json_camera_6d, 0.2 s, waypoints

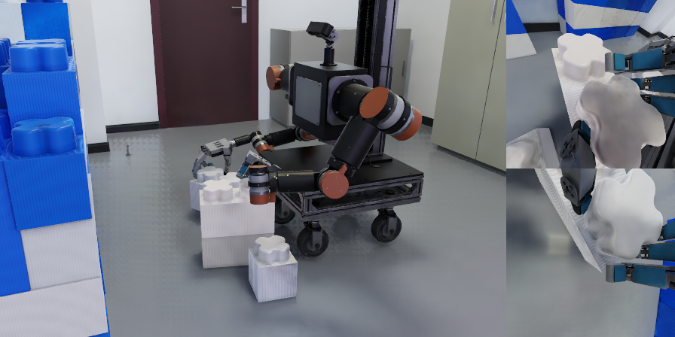R -191 23 2292, 8 92 38, 98 1 -21, 68, tips -99 -44 147, -149 -181 138, -93 -158 141, -34 -119 110. L -2 85 1832, -49 85 22, -39 -44 81, 66, tips -101 49 143, -128 161 144, -100 178 142, -31 118 106. Camera 1041, 0 -94 -34
{"right": {"position": [-0.191, 0.023, 2.292], "rotation": [0.197, -0.387, 0.901, 0.977, 0.007, -0.211], "gripper": 0.068, "thumb": [-0.099, -0.044, 0.147], "index": [-0.149, -0.181, 0.138], "middle": [-0.093, -0.158, 0.141], "ring": [-0.034, -0.119, 0.110]}, "left": {"position": [-0.002, 0.085, 1.832], "rotation": [-0.780, -0.307, -0.546, -0.394, -0.438, 0.808], "gripper": 0.066, "thumb": [-0.101, 0.049, 0.143], "index": [-0.128, 0.161, 0.144], "middle": [-0.100, 0.178, 0.142], "ring": [-0.031, 0.118, 0.106]}}

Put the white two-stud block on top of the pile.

{"right": {"position": [-0.218, -0.064, 2.249], "rotation": [0.195, -0.388, 0.901, 0.978, 0.012, -0.207], "gripper": 0.058, "thumb": [-0.100, -0.043, 0.147], "index": [-0.148, -0.180, 0.139], "middle": [-0.093, -0.158, 0.141], "ring": [-0.034, -0.120, 0.110]}, "left": {"position": [0.004, 0.098, 1.811], "rotation": [-0.790, -0.314, -0.527, -0.370, -0.442, 0.817], "gripper": 0.057, "thumb": [-0.102, 0.049, 0.144], "index": [-0.128, 0.161, 0.144], "middle": [-0.100, 0.178, 0.142], "ring": [-0.031, 0.118, 0.106]}}
